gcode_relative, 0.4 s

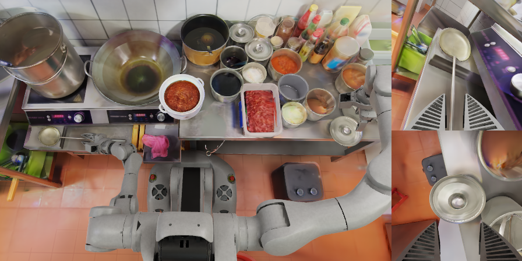R 432 -690 419, -5 -34 -94, 98 -17 1, 68. L 457 597 57, 33 83 -44, 85 -6 53, 29. Camera 17 -27 1405, 35 1 -94, 2 -100 0

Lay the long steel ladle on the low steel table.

T1 G91 G1 X0.0 Y0.0 Z0.0 A0.0 B0.0 C0.0 S69.8
T2 G91 G1 X-22.7 Y-33.9 Z42.9 A0.1 B-0.2 C0.2 S53.8
